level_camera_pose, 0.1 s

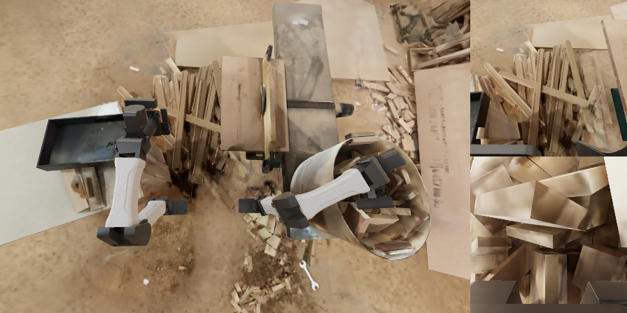R 570 666 61, 66 67 -34, -74 67 -10, 19. L -250 750 285, -1 68 73, 100 -1 2, 73. Camera 972, 9 97 21, 100 -9 0
R643667265566567466426567490019 L438688321499568573600499502073

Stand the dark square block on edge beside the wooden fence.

R641663265568566467428569490000
